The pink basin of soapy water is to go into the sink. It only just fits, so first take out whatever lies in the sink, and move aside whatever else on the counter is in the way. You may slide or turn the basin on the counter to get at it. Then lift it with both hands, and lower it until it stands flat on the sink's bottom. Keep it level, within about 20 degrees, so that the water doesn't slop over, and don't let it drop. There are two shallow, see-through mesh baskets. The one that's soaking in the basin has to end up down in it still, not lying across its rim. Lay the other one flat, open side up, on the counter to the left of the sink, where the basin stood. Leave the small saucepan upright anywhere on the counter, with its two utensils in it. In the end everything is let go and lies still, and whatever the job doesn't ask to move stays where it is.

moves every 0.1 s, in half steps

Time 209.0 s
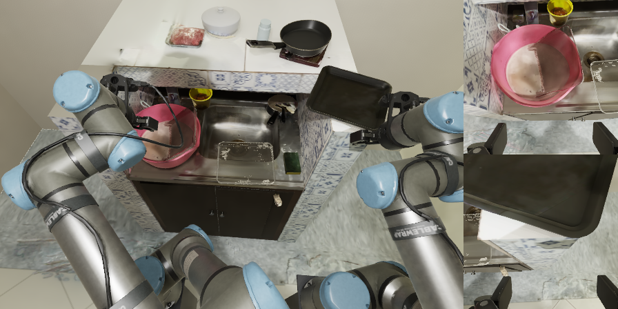C556 R602653367505589546600498492088 L431651378503587549600501492088

L502506504499502502500
L510520517498510503500
L520542537494522508500
L536568555492536511500
L557592570489546514500
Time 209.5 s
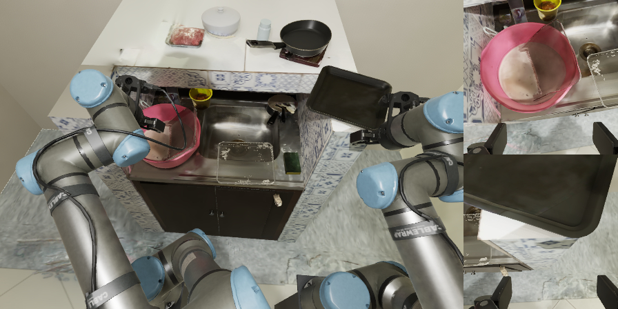C556 R602653367505589546600498492088 L436659386505589545597506476088

L582614577487554518500
L610632577486560522500
L635648566486566525500
L659660552488572526500
L677668528490574527500
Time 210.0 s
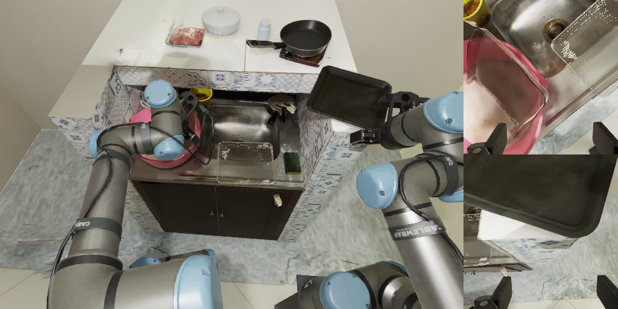C556 R602653367505589546600498492088 L465691401508594532570517431088

L686672502492574527500
L686668475495570526500
L676658452497566528500
L659644434498562526500
L634626428499554522500
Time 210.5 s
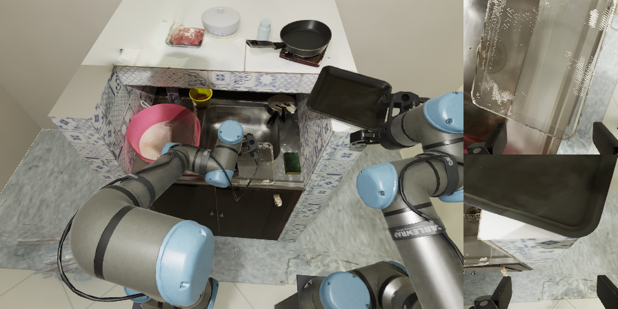C556 R602653367505589546600498492088 L505727393503597526520525405088

L606602429500546517500
L577576440500534513500
L544546461501522508500
L520522483500508503500
L504506495
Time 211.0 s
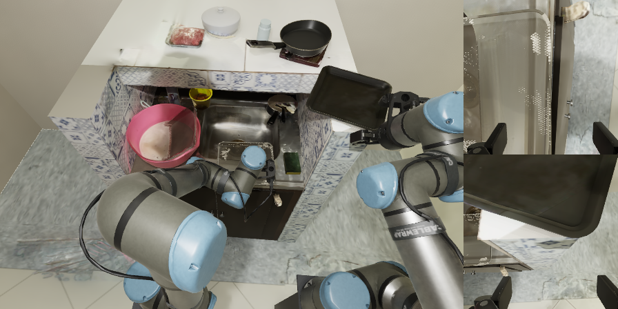C556 R602653367505589546600498492088 L518740383501597526499526403088

hold
hold
hold
L501508498500500500460
L502516497500500500460
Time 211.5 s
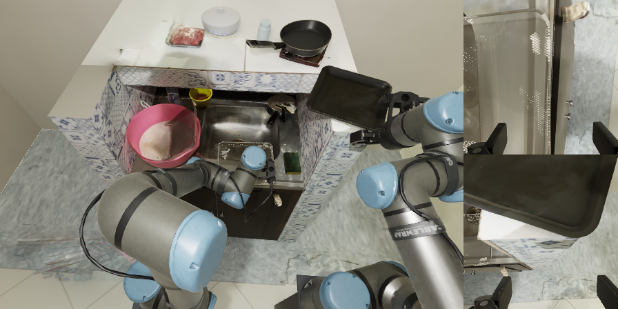C556 R602653367505589546600498492088 L518741383501597526499526403080

L502522497500500500460
L502520497500500500463
L502518497500502500478
L501516496500502500489
L500514497
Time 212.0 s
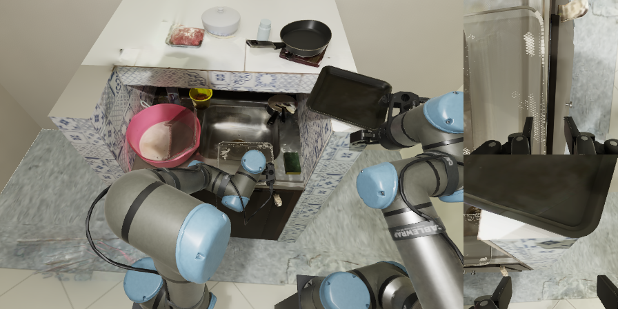C556 R602653367505589546600498492088 L518744382501597526498526403035

L501512498
L502512501
L502512501
L500512503
L500510503
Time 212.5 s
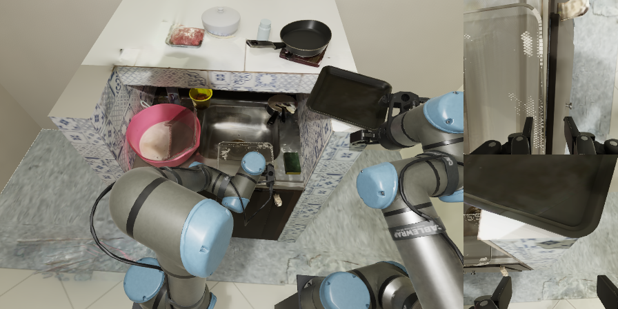C556 R602653367505589546600498492088 L518747382501597526498526403035

L500510503
L499508502
L499508502
L499506502
L500506503
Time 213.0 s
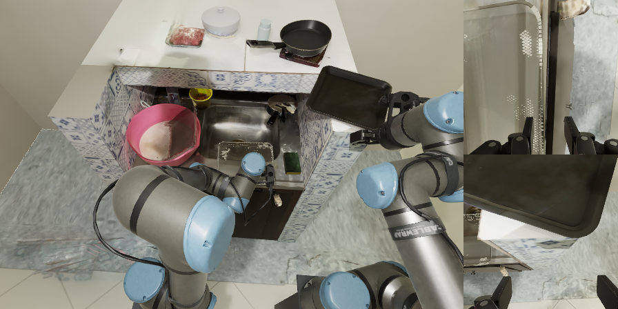C556 R602653367505589546600498492088 L518748383501597526498526403035

L499506502
L500506503
L500506503
L502506501
L500506503
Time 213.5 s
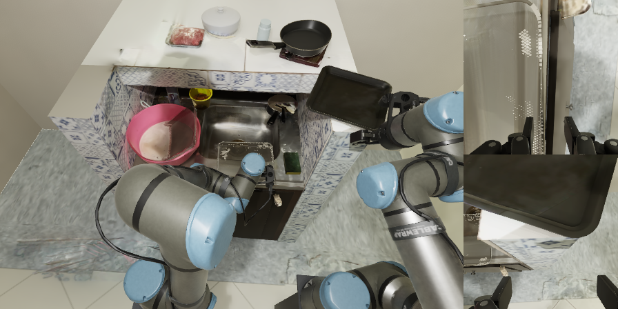C556 R602653367505589546600498492088 L518750383501597526498526403035

L500506503
L500506503
L499506502
hold
hold
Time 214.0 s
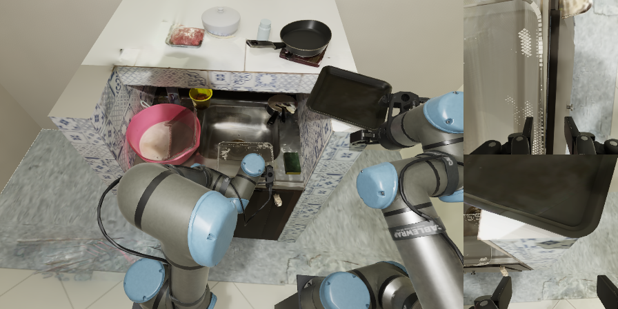C556 R602653367505589546600498492088 L518751383501597526498526403035

hold
hold
L500500500499500502464
L500500500500500500464
L500500500500500500465
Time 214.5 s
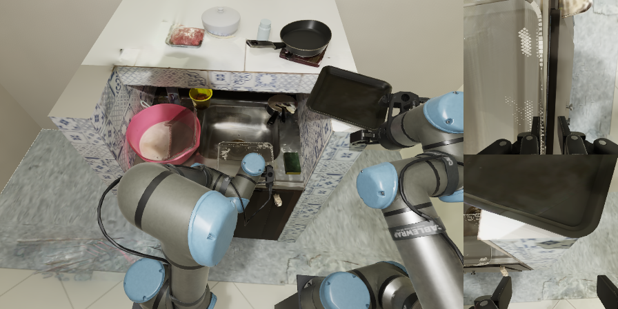C556 R602653367505589546600498492088 L518751383501597526498526403014

L501500498500500500479
L500500500499500502494
hold
hold
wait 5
L497474500
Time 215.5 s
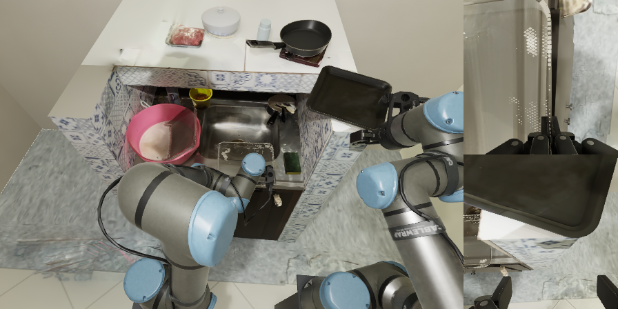C556 R602653367505589546600498492088 L518751383500597525498525403004

L492446501
L485410504
L482394504
L481382506
L479378504
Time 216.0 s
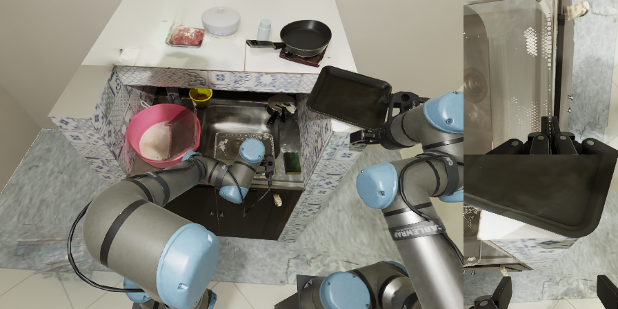C556 R602653367505589546600498492088 L515730384500597525498525403004

L470380507
L460380507
L446388509
L437392510
L425404514
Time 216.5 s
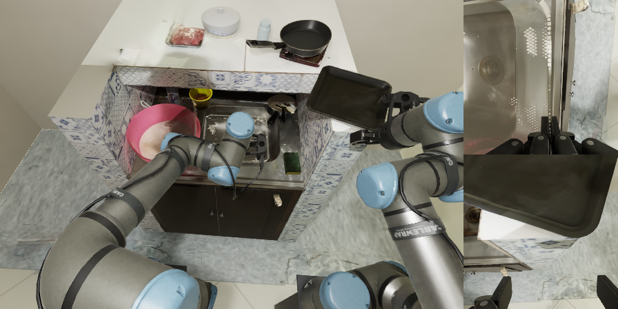C556 R602653367505589546600498492088 L504704386500597525498525403004

L418408516
L411416516501502498496
L408418516
L405420516
L405418516
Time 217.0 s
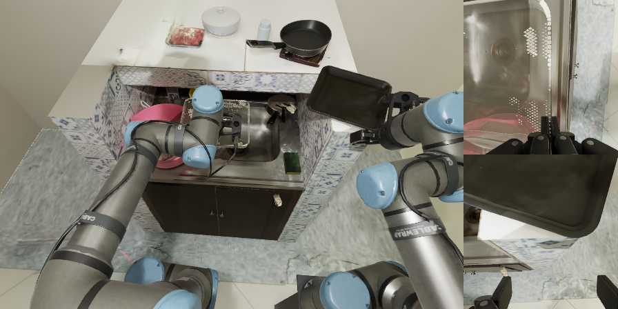C556 R602653367505589546600498492088 L483685389501597526497526403004

L406418515500502500496
L406420515
L406420515
L405420516
L406420515500502500496
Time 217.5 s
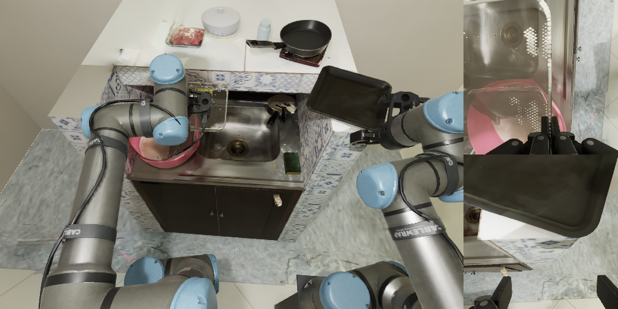C556 R602653367505589546600498492088 L462667393501597525496525403004

L406422515
L406420515
L405422516
L405422516501502498496
L405424516
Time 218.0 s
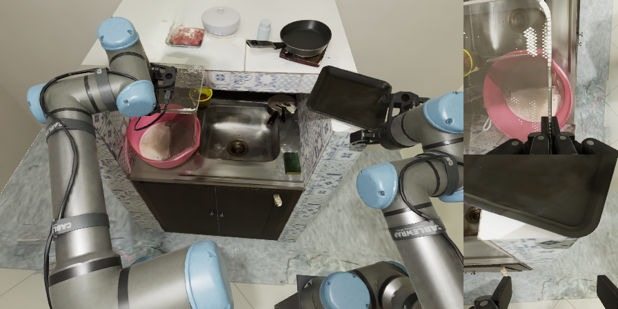C556 R602653367505589546600498492088 L440648397502597526494526404004

L406422515
L406422515
L440450510
L474480505
hold
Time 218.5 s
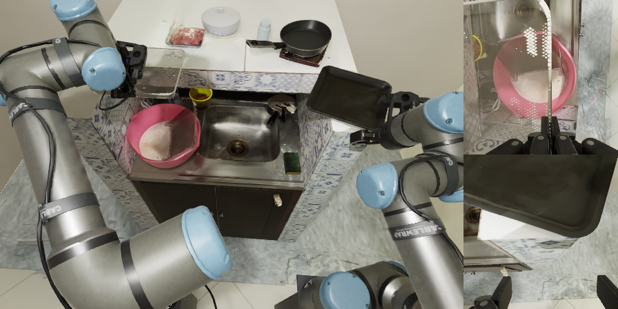C556 R602653367505589546600498492088 L426637399502597526494526404004

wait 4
L493498512
L474494548
L447492598
L422498644
L406512672
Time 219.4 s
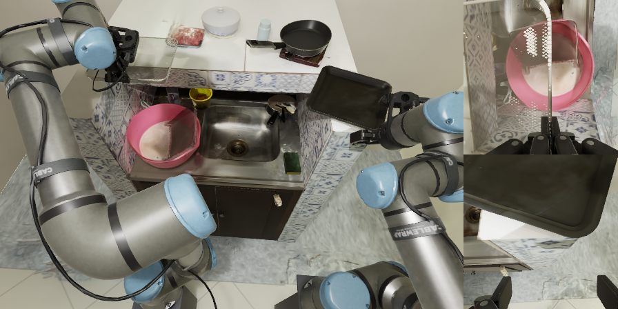C556 R602653367505589546600498492088 L416636418502597526494526404004

L398528683
L400546680500502500496
L409556662
L428556629
L452540581
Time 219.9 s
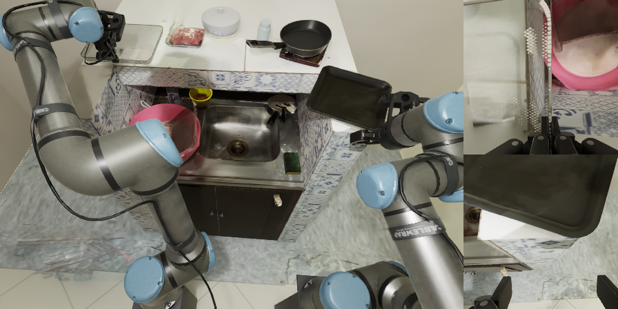C556 R602653367505589546600498492088 L396646454502597526493526404004

L478520536
L494504508
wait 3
L500506503
L500510503
L499514504
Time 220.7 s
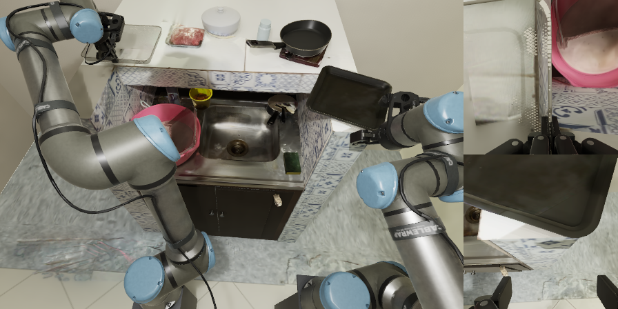C556 R602653367505589546600498492088 L394649457502597526493526404004

L500512503
L502510504
L502510504
L502506504
L500508503
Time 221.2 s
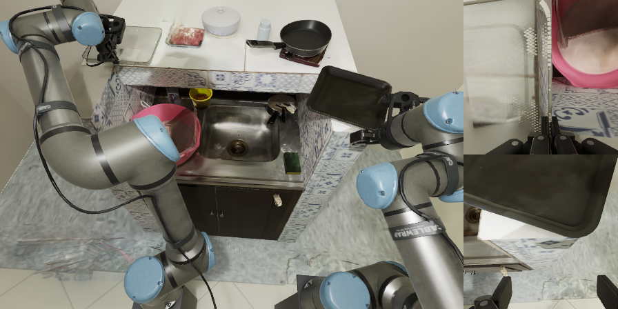C556 R602653367505589546600498492088 L394651457502597526493526404004

L502508501
L503510502
L503508502
L502506504
L500506503
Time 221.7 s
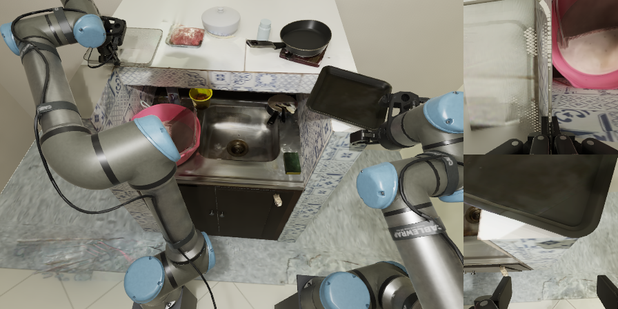C556 R602653367505589546600498492088 L394652458502597526494526404004

L500506503
L502506501
L502506501
L502506501
L500506503
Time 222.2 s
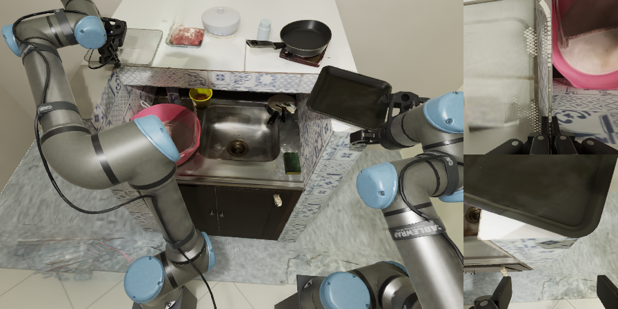C556 R602653367505589546600498492088 L394654458502597526494526404004

L500506503
L500506503
L502506501
L502504501
hold
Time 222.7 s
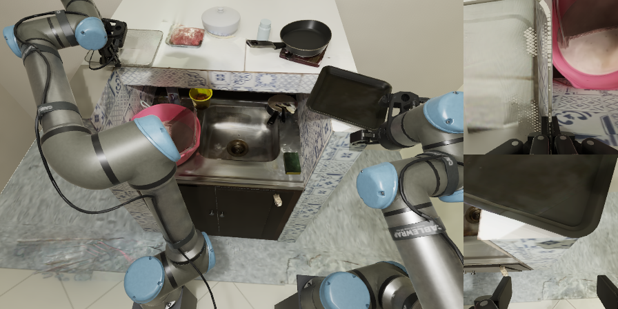C556 R602653367505589546600498492088 L394654458502597526494526404004

hold
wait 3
L500500500499500502532
L500500500499500502532
L500500500500500500532
L500500500500500500521
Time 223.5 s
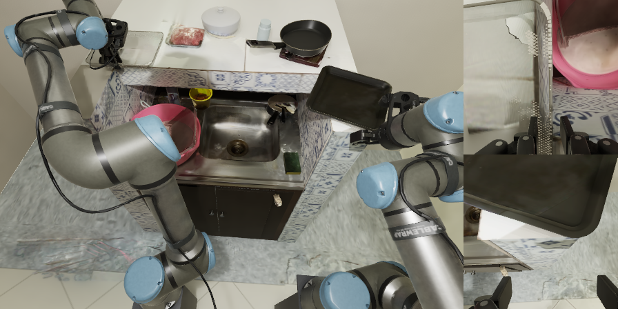C556 R602653367505589546600498492088 L395654459502597526493526404031

L500476493500500500509
L498450486
L509428472501492498500
L518422463505484496500
L535430454509472494500
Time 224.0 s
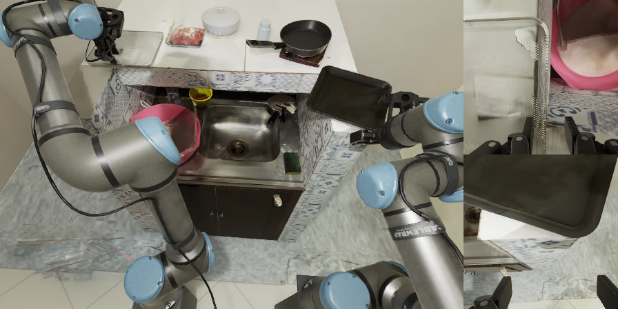C556 R602653367505589546600498492088 L396644455502596526498526404036

L540440453511466496500
L546450452511462496500
L548450453512464497500
L548452453514464495500
L546452452512464494500
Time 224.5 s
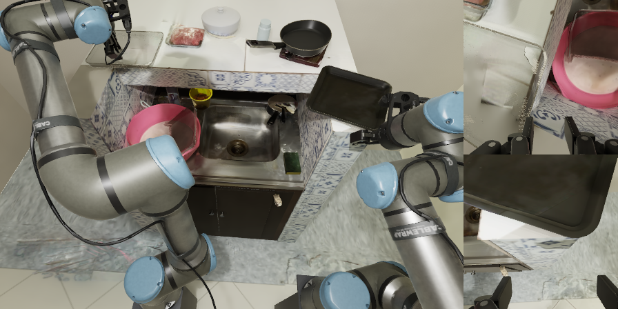C556 R602653367505589546600498492088 L406632444497594535525535410036

L546452452512462494500
L546452452512464494500
L546452452512464494500
L546450452511464496500
L547450450511462496500
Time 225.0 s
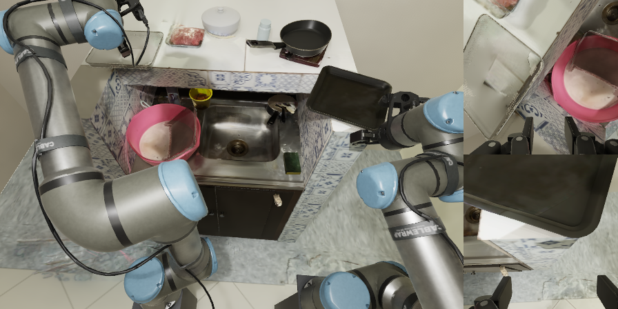C556 R602653367505589546600498492088 L417621432489590542554541427036

L547450450511464496500
L530470467508478496500
L514488485504490498500
hold
hold
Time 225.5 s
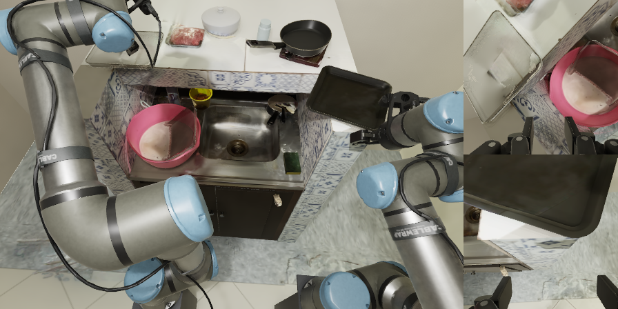C556 R602653367505589546600498492088 L422616427485589544565542436036

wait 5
L504504505
L517518518501498498500
L537540538505494496500
L561566556508492493500
L584586568510488490500
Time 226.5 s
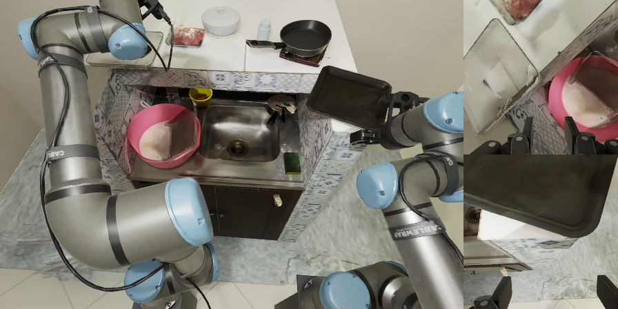C556 R602653367505589546600498492088 L430623434486587547568543441036

L609604572511486486500
L630620570513484482500
L653634560514484481500
L671644546516484479500
L685652524516482475500
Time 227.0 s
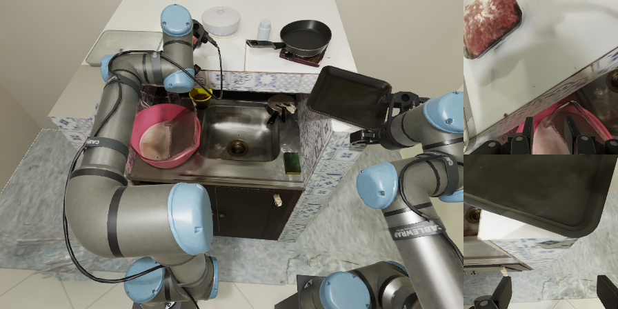C556 R602653367505589546600498492088 L458649447491583554579539453036

L692656501516482472500
L694656475513482470500
L689650452511484468500
L678642429511484468500
L663632412510486470500
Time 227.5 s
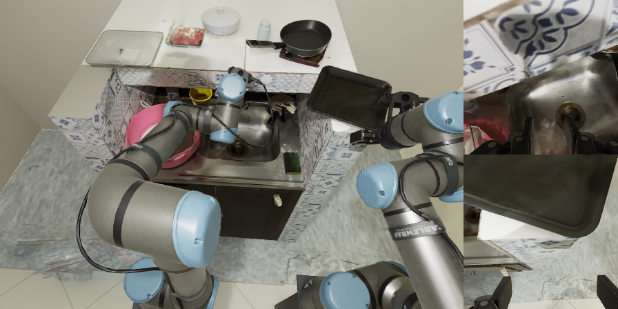C556 R602653367505589546600498492088 L505686438503577564593521470036

L645618404507488470500
L620602403506490472500
L598584406504490475500
L574568418503492480500
L554550435502494484500
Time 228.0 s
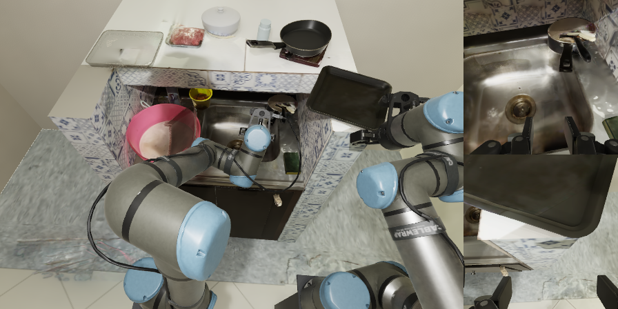C556 R602653367505589546600498492088 L530706418513572568598503478036

L530532460502496491500
L513514482
L502506497
hold
hold
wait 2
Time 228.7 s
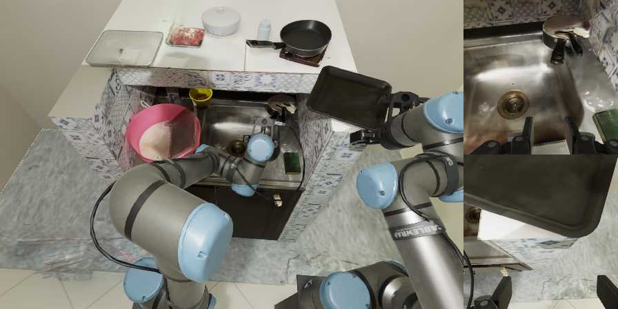C556 R602653367505589546600498492088 L532709414514572568598500480036

hold
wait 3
L502502517
L506506559507496498500
L504518618514492495500
L497536670519486494500
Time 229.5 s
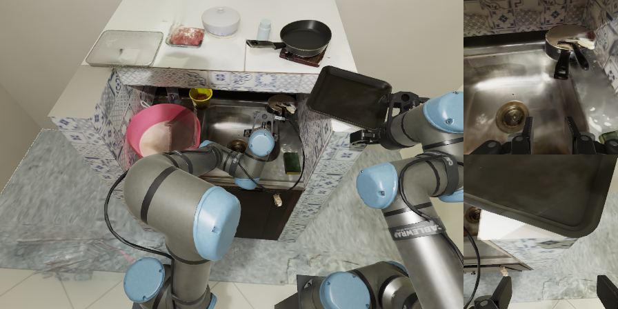C556 R602653367505589546600498492088 L533711428513568572598499483036

L487556698522484494500
L475574704525482494500
L461586688526482495500
L454590661522482497500
L456580619517486498500
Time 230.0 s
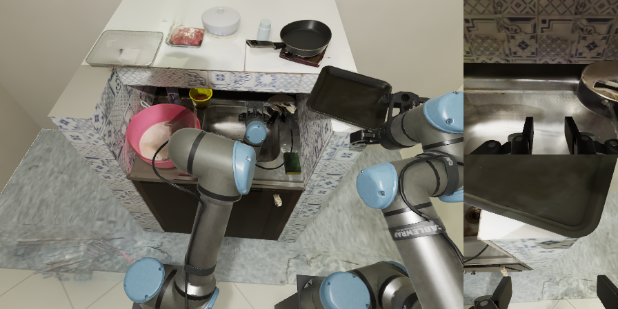C556 R602653367505589546600498492088 L528726467506553584600497495036

L468554573511490498500
L483524532506496499500
L494506508
L496500502
hold
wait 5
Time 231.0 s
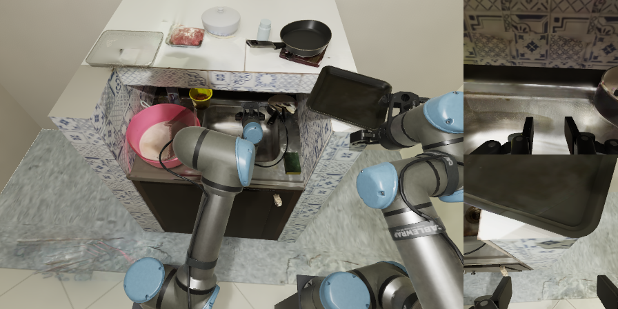C556 R602653367505589546600498492088 L524733476503549587600497498036

L508500509500502500510
L518500516500504500510
L518502516500504500510
L519502514
L522502517500504500500
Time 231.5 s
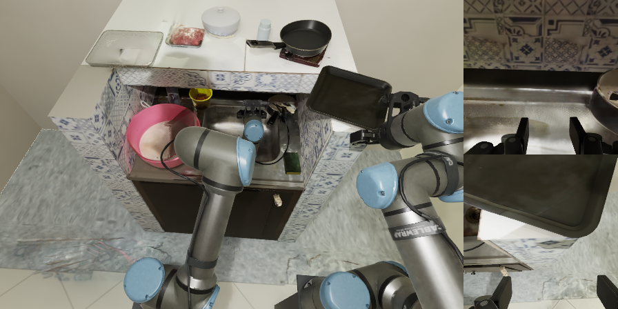C556 R602653367505589546600498492088 L527732479505549587600497496046

L527502520501506498500
L522504517
L522504517500504500500
L523502520500504500500
L527504520502506501500
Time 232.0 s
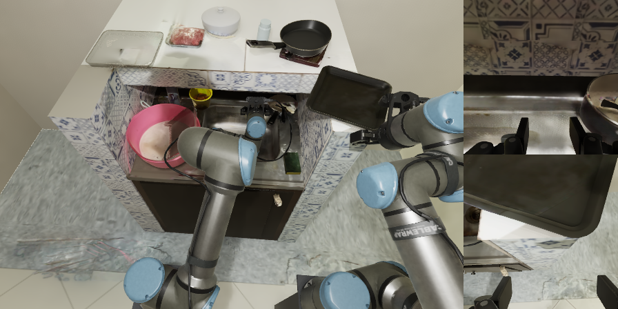C556 R602653367505589546600498492088 L531732484508548587600496493046

L526504519
L526504519500506500500
L526502519
L527502520500506500500
L523504520
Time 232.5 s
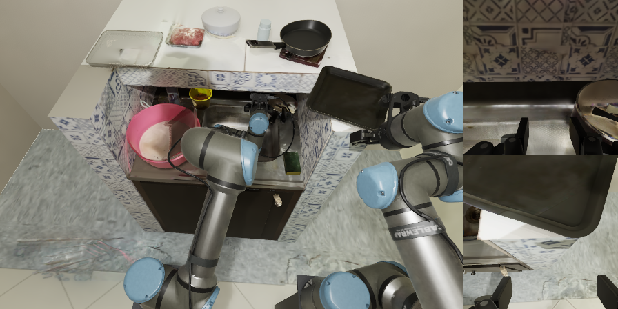C556 R602653367505589546600498492088 L537732489512548587599496489046

L526504519502506501500
L526504519
L527504520500506500500
L526504519
L526504519500506500500
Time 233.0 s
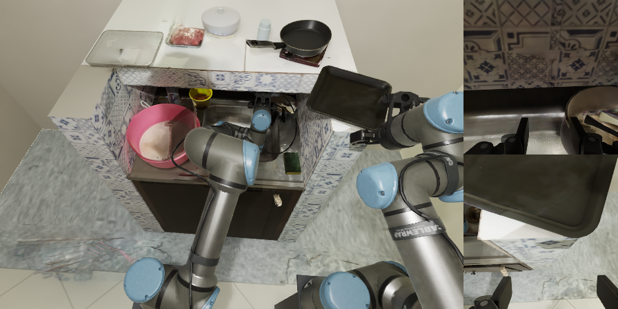C556 R602653367505589546600498492088 L542732494515547587599496486046

L526502519
L527504520500506500500
L526504519500506500500
L522508517500506500500
L518510516497504500500
